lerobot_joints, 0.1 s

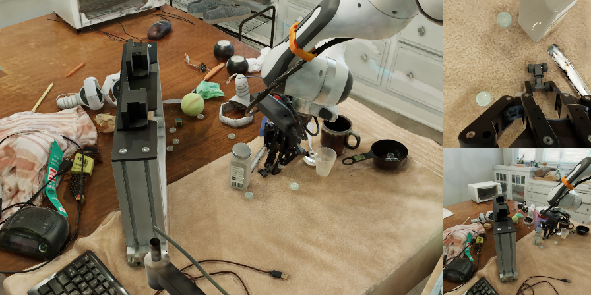R joints -2 22 -10 -132 49 148 59, 520 -65 14, 14 33 -93, 92 -39 0, 24. Camera 33 787 879, 46 -62 -64, -80 -60 0
{"j1.pos": -1.6, "j2.pos": 21.5, "j3.pos": -9.9, "j4.pos": -132.2, "j5.pos": 48.6, "j6.pos": 148.3, "j7.pos": 58.9, "grip.pos": 28}

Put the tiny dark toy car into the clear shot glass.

{"j1.pos": -1.5, "j2.pos": 20.9, "j3.pos": -10.0, "j4.pos": -132.8, "j5.pos": 48.6, "j6.pos": 148.4, "j7.pos": 59.2, "grip.pos": 0}
